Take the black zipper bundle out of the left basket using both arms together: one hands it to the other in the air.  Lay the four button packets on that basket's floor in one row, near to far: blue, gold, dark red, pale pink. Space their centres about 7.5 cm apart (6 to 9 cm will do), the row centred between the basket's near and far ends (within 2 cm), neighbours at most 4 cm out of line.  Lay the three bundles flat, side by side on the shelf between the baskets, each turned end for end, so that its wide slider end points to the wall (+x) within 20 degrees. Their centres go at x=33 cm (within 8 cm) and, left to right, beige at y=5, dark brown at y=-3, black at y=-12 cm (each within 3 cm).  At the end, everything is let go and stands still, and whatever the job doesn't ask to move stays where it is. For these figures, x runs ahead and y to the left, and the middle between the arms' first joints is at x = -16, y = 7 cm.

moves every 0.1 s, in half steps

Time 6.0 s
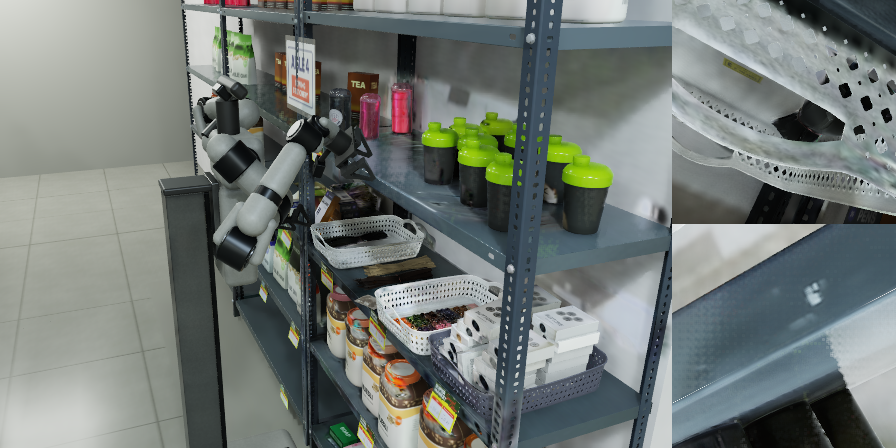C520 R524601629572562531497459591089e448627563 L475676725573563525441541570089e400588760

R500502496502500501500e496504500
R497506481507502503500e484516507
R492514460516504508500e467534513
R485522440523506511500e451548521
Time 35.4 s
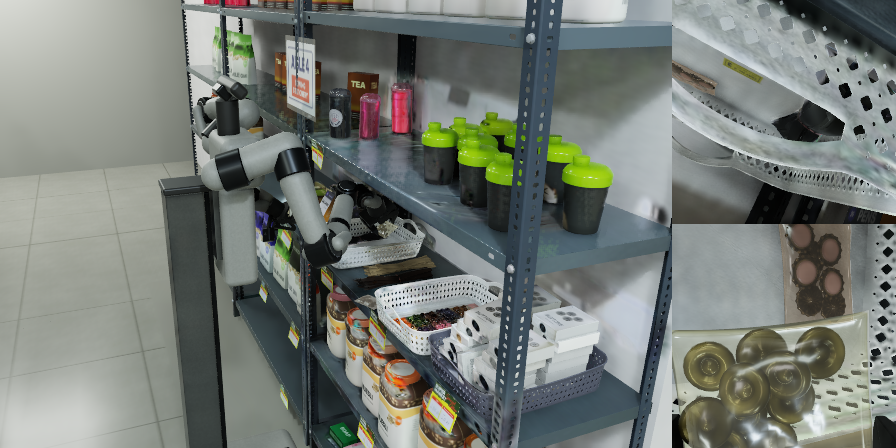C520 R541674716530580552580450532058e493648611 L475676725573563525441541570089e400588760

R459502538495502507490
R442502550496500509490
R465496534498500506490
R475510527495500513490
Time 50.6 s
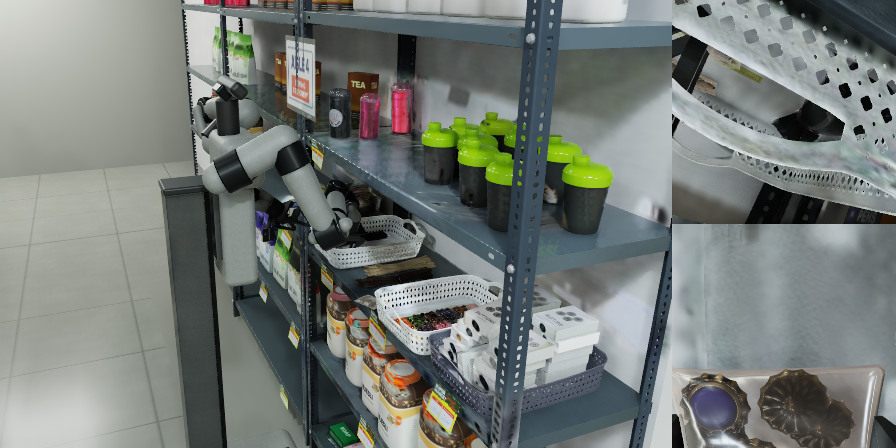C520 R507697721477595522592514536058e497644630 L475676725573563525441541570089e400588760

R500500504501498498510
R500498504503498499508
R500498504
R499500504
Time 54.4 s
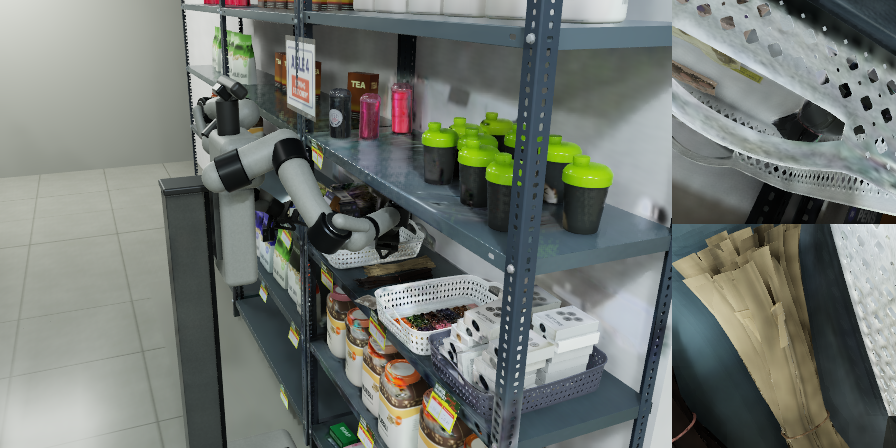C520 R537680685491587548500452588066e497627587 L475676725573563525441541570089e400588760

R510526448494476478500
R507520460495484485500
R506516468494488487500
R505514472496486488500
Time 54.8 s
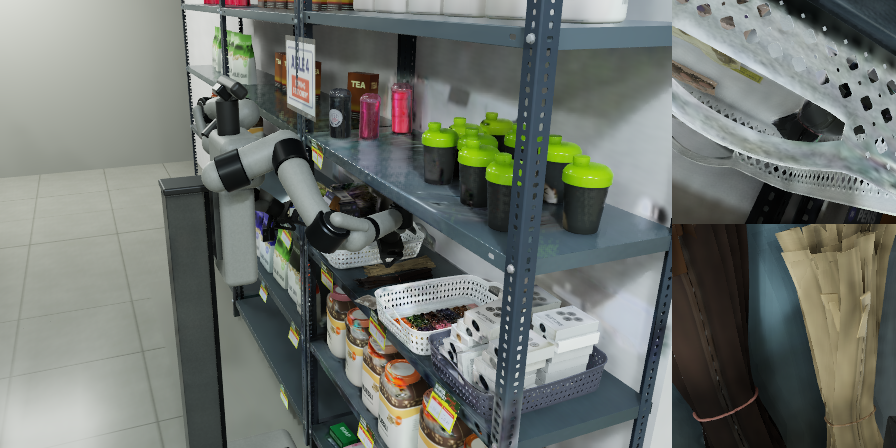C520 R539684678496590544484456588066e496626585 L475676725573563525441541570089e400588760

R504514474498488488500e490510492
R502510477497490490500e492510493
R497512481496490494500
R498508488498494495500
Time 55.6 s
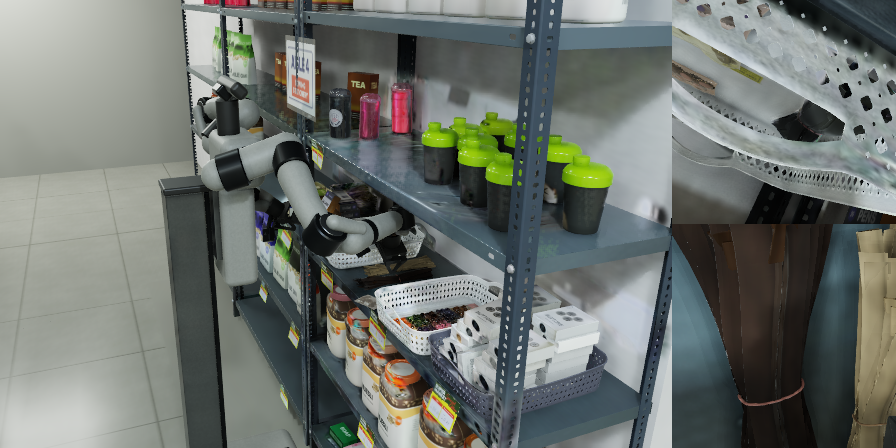C520 R540686672500591542471460587066e494627583 L475676725573563525441541570089e400588760

R497506492
R496504499
R497504497
R498504495
R498504495
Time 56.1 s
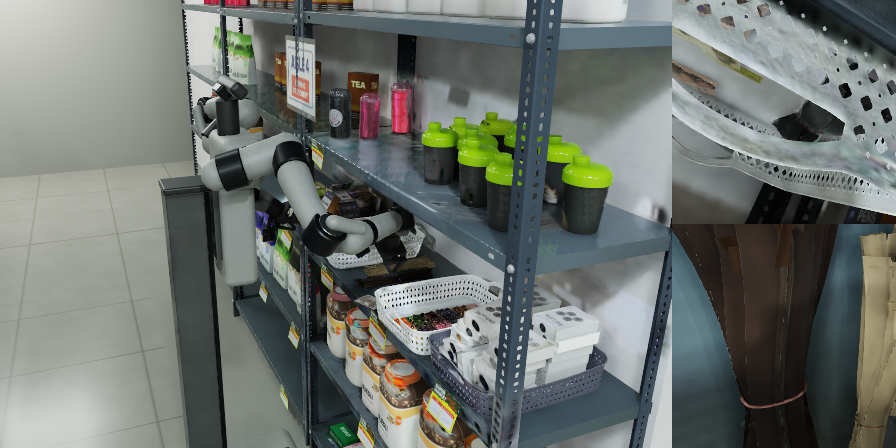C520 R539686672500591542471460587066e494627583 L475676725573563525441541570089e400588760

R500504496
hold
hold
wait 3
R498520510487502501500
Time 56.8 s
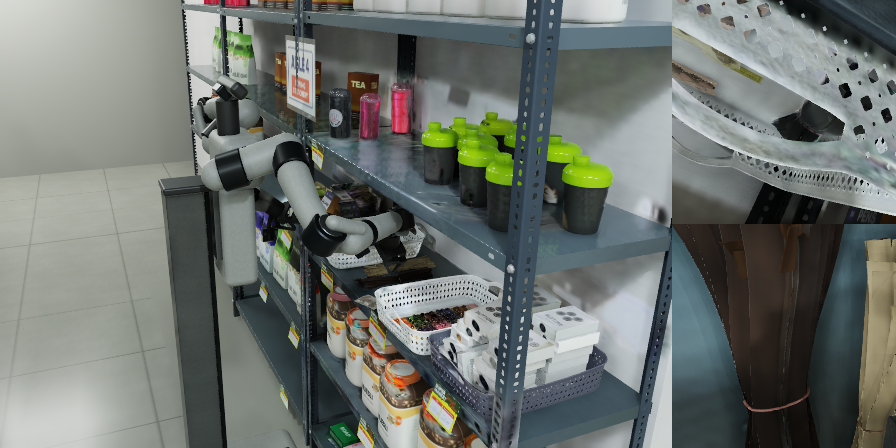C520 R539687671500592540470462588066e494628584 L475676725573563525441541570089e400588760

R496542520471504502500
R494546532470504501505
R501534535474504501505
R505530526478502500500
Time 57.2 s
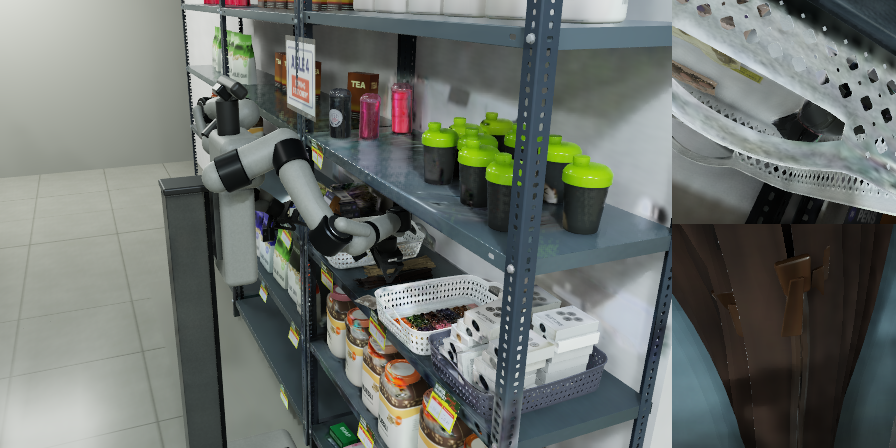C520 R538697676499598520472481594070e498631592 L475676725573563525441541570089e400588760

R502528522482500502500
R503522514487500501500
R502514512491500501500
R503510503492500499488
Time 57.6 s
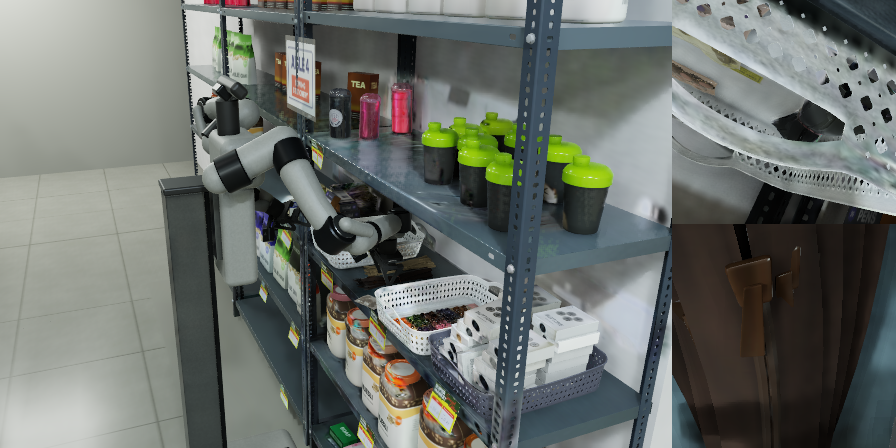C520 R538700678498599513472487595070e500633598 L475676725573563525441541570089e400588760

R501512498490500498488
R501510498490502498488
R501506498493502497495
R502502501496502499460
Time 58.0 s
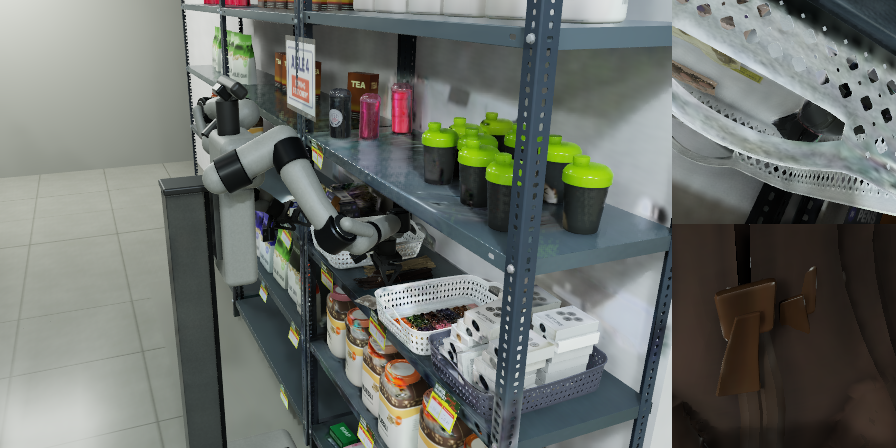C520 R538702678500600507471493596055e500633600 L475676725573563525441541570089e400588760

R501502498498502499460
R500500500498500499460
hold
hold
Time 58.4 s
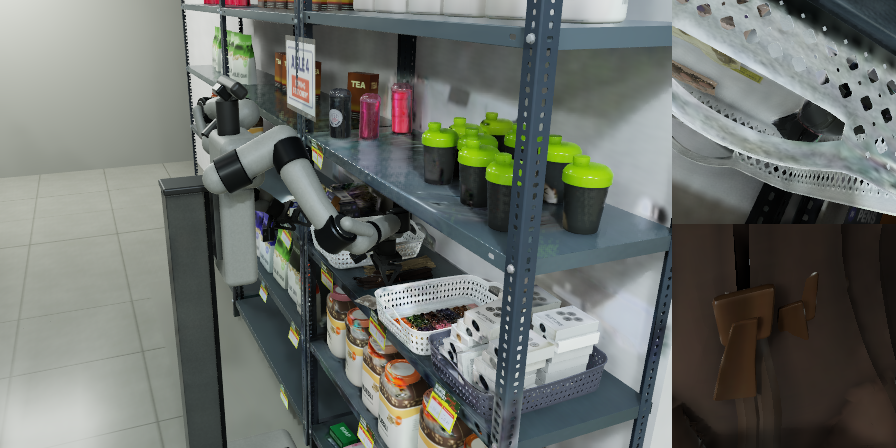C520 R539702677500600507471494596055e500633600 L475676725573563525441541570089e400588760

R502496501
R500492500
R500482500503502499490
R498476499508502497490
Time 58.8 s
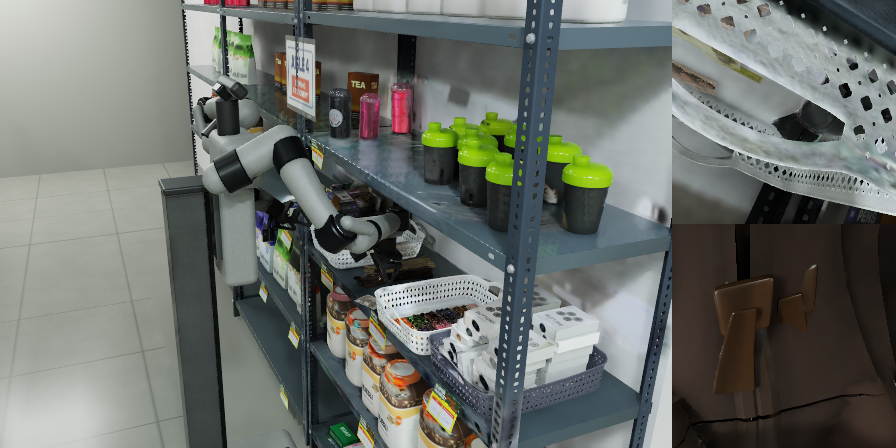C520 R539701677500600507472494596054e501632600 L475676725573563525441541570089e400588760

R499474497510500495490
R499478497510502497490
R501488498507502498490
R499494502
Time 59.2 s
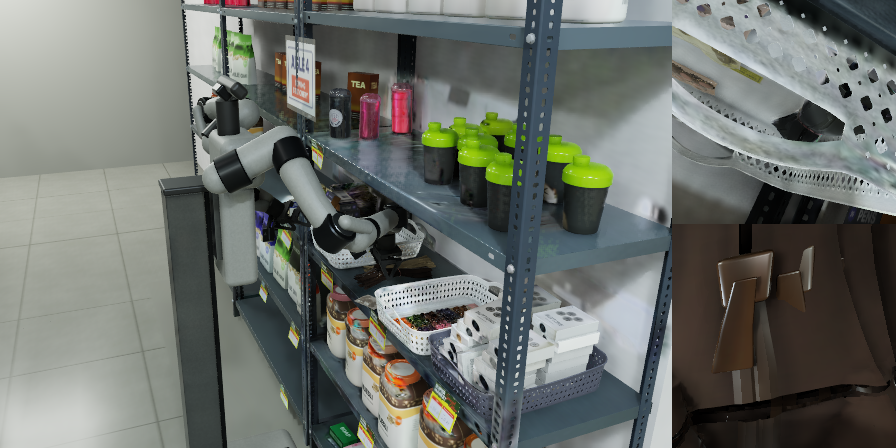C520 R539697677504599511472491596054e500631596 L475676725573563525441541570089e400588760

hold
R497498503
R497498503
hold
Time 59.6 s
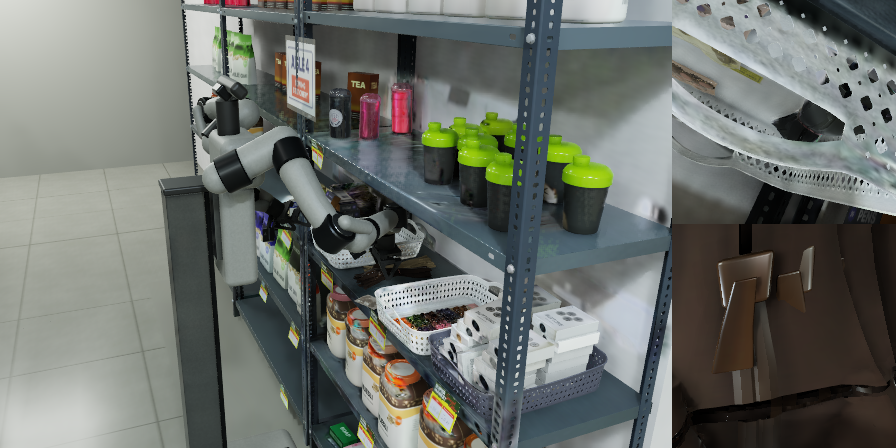C520 R539697677504599512472490595054e499631595 L475676725573563525441541570089e400588760

hold
hold
hold
hold
R501478498514504492490
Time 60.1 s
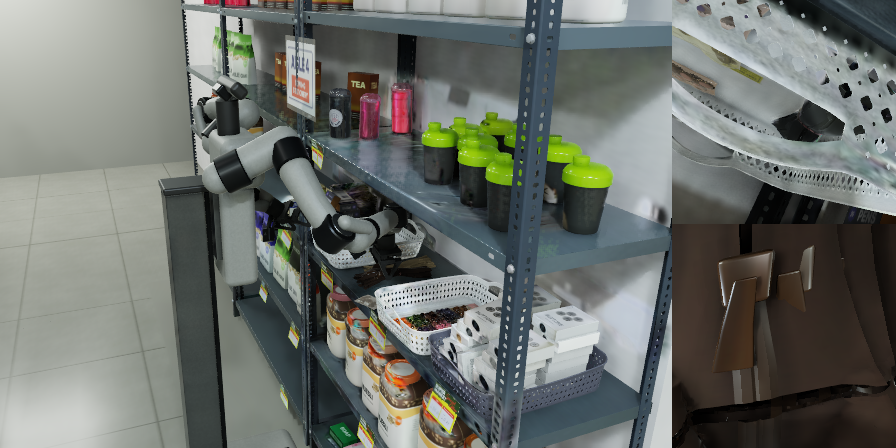C520 R538695677504599515473487595054e499631594 L475676725573563525441541570089e400588760

R500456496527510485490
R500454485528516483490
R495466479526518484490
R494470483526518484490
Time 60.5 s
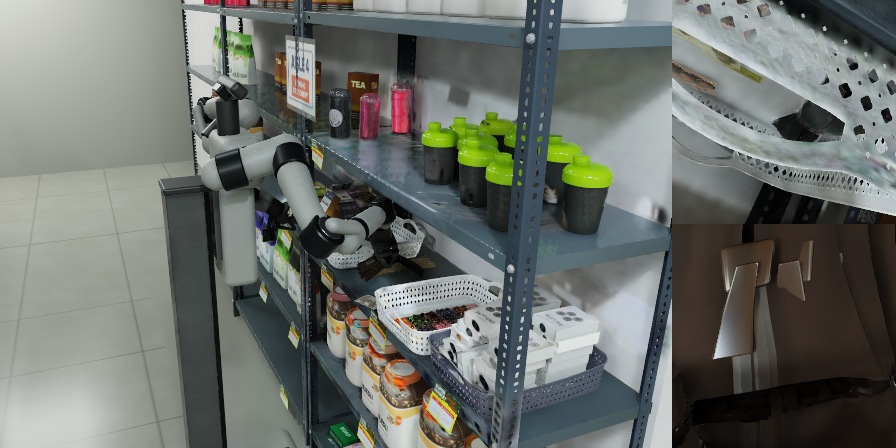C520 R539686677518593533479471593054e492628582 L475676725573563525441541570089e400588760

R495470485526520484490
R497474486524524488490
R497476486521524491490
R501486487519528497490e483468472
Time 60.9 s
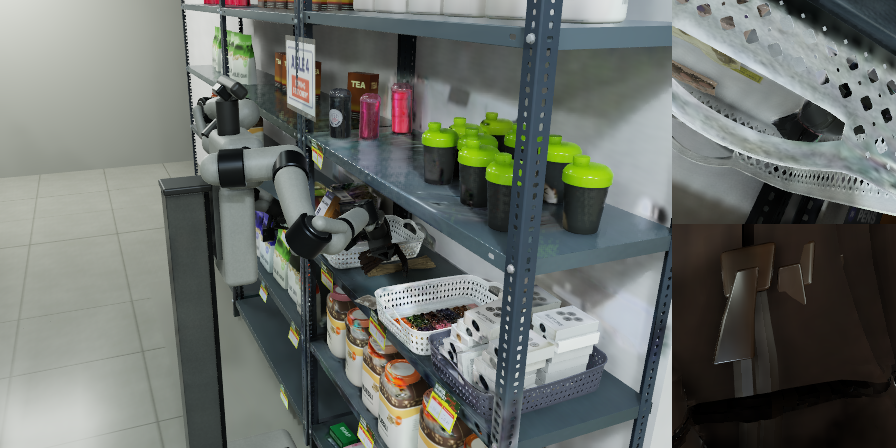C520 R540678675535582546493453588054e485624572 L475676725573563525441541570089e400588760

R504490491518530503490e492470482
R506492491516532508490
R507490494515534510490
R509492495517534511490
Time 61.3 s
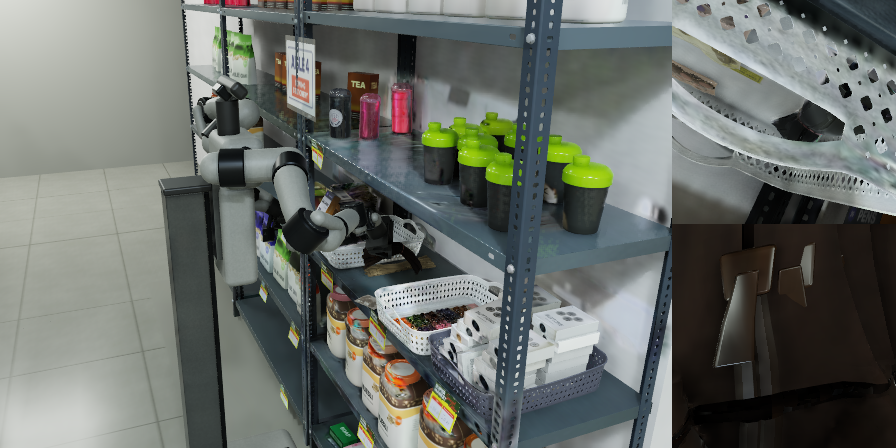C520 R541676674542578547516443580054e484620570 L475676725573563525441541570089e400588760

R508492497518532509490
R516484498517532507490
R516482498516534508490
R514482497518534509490
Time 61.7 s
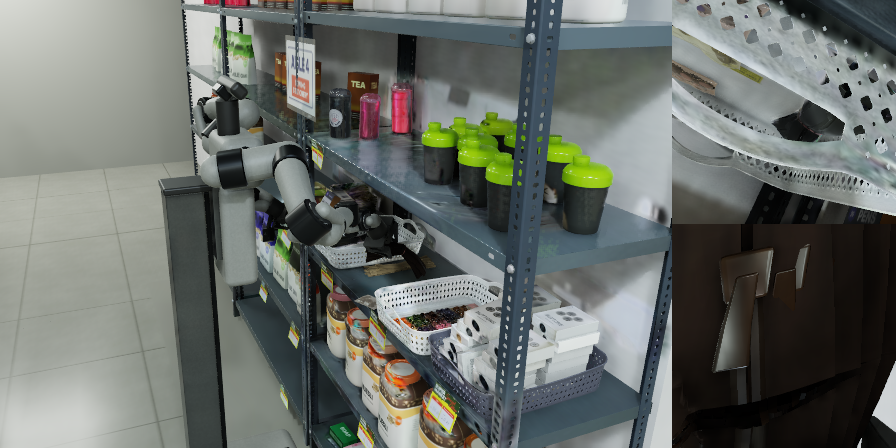C520 R543674672548576544536437568052e486616570 L475676725573563525441541570089e400588760

R513482501518532509460
R514480501519534507460
R511482504519534507460
R512484503518532509490
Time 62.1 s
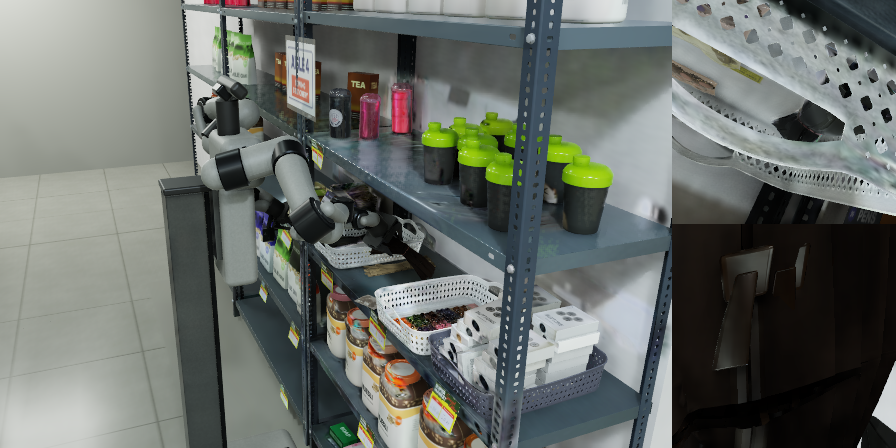C520 R546672671555573540558432545052e488616573 L475676725573563525441541570089e400588760

R514482503520532508490
R514486508519532505490
R514490514518532503490
R518496526520532499490e516550541
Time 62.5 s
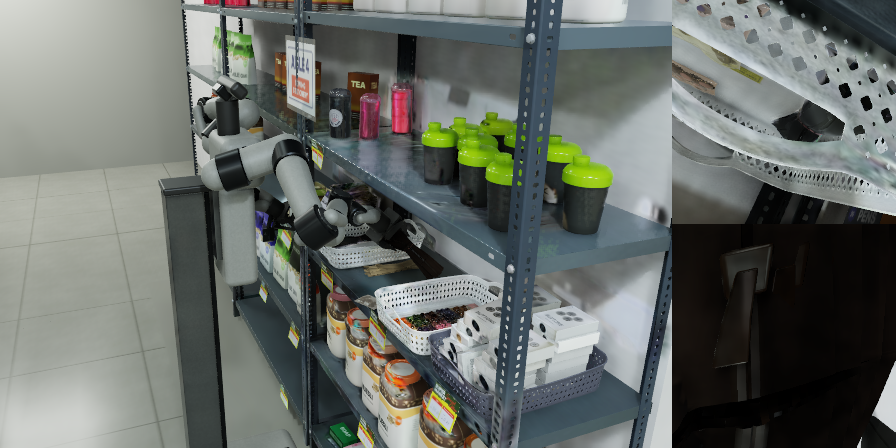C520 R549668671561570536567429524052e489621577 L475676725573563525441541570089e400588760

R522502530521532495490e516558552
R530502533520532493490
R531496536519532490490
R526502532520532493490
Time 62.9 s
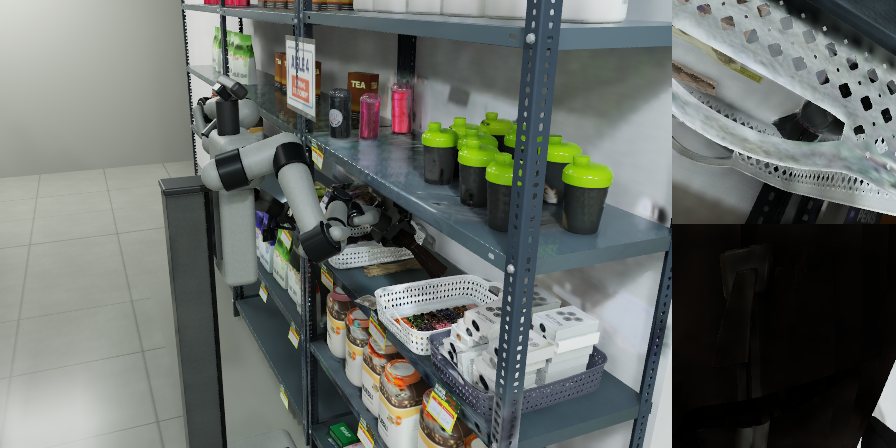C520 R555668678574561529565424494052e491636589 L475676725573563525441541570089e400588760

R523502528524532494490
R515504517526530499490
R506506507528526505490
R501508498529524507490
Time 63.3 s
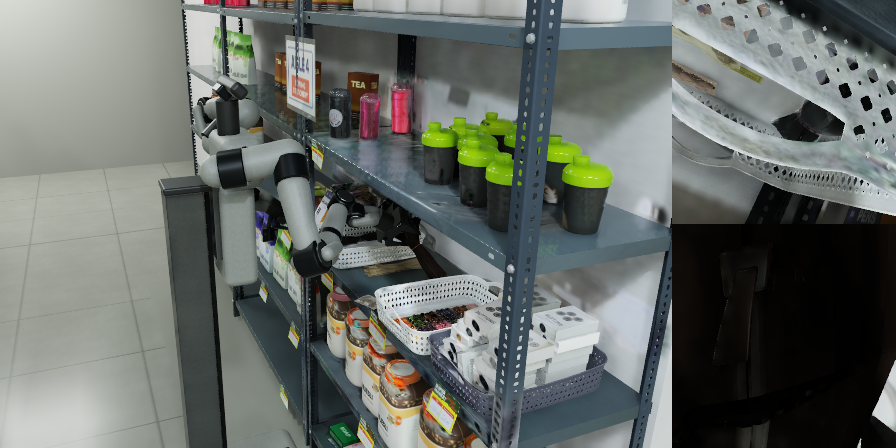C520 R560669679580555523560427467052e485650599 L475676725573563525441541570089e400588760

R498510495531524510490
R497508497532524511490
R497506497532524511490
R496506499532524511490
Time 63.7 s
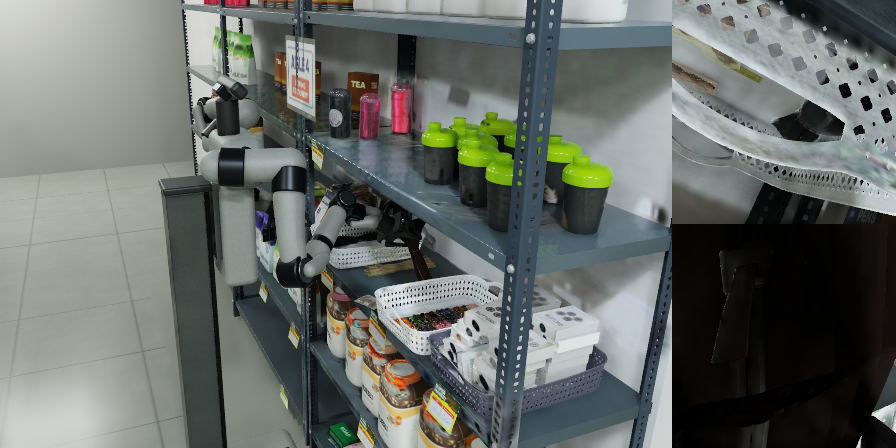C520 R560670677581555520555440443052e475661607 L475676725573563525441541570089e400588760

R498504499532524511490
R506510502534520513490
R510516508534518513490
R519530518531516519490
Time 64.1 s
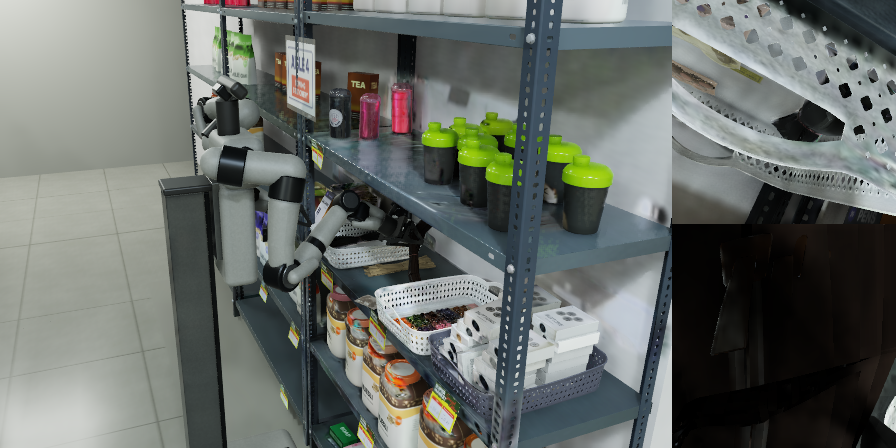C520 R562672676579558519549459423052e466667619 L475676725573563525441541570089e400588760

R523544528532512523490
R528552528527512525490
R526554532523512528490
R529554531517516533490
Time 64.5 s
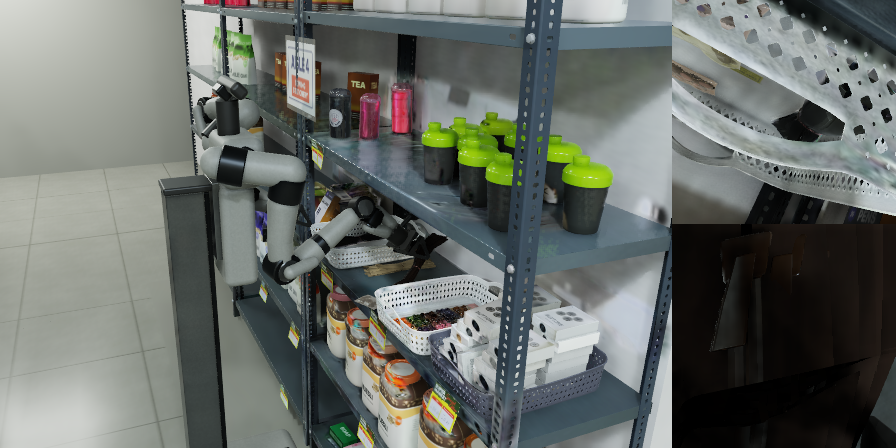C520 R568684678570569520544480412052e466668634 L475676725573563525441541570089e400588760

R532548528512518530490
R528540528509516527490
R521538523506514524490
R514530518503510519490
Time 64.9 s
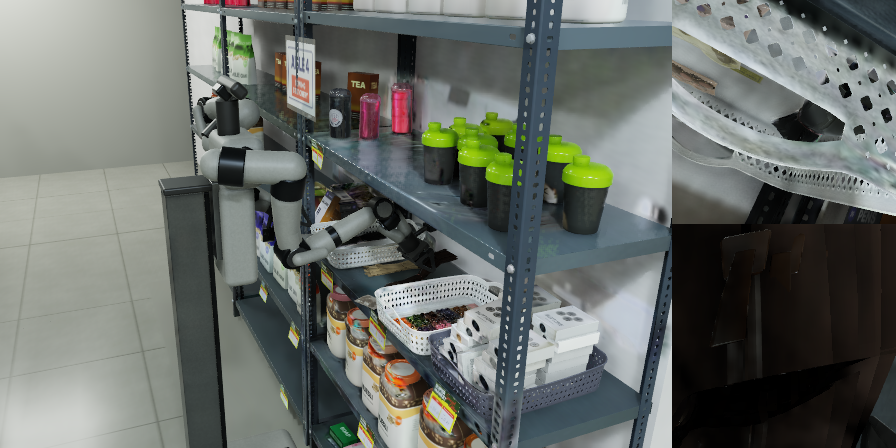C520 R573694681558580515536492407052e472663646 L475676725573563525441541570089e400588760

R510524517503506514490
R508516512501502509490
R506510511500500504490
R505502510501500503514e500492515
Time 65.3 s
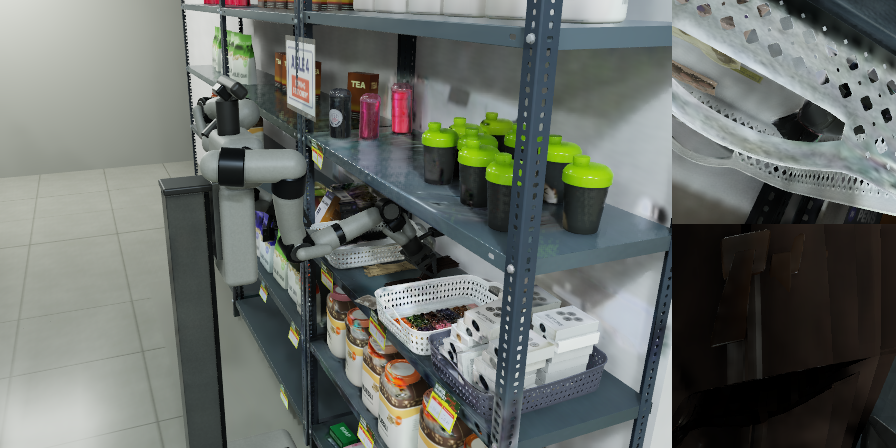C520 R574698681553584513533493406052e474661650 L475676725573563525441541570089e400588760

R502498507502500501514e499496514
R500498511504498501512
R498500510
R498500510
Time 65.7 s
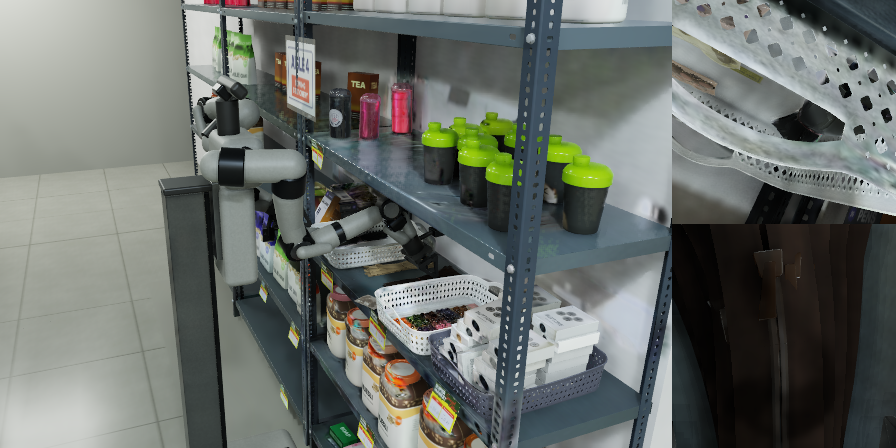C520 R574697682553584513533493406064e474660651 L475676725573563525441541570089e400588760

R500500511
R500498506
R490482503
R480464496
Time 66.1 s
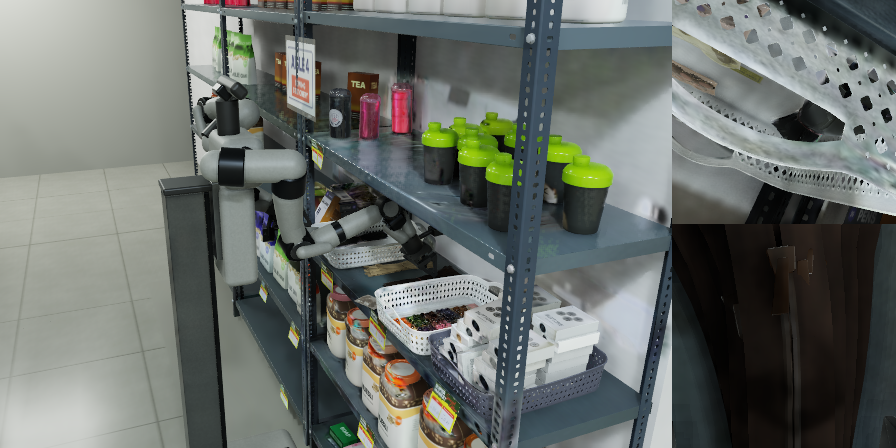C520 R573697682552584514534494406064e474660651 L475676725573563525441541570089e400588760

R482464497
R487478495
R489496496
R494502498
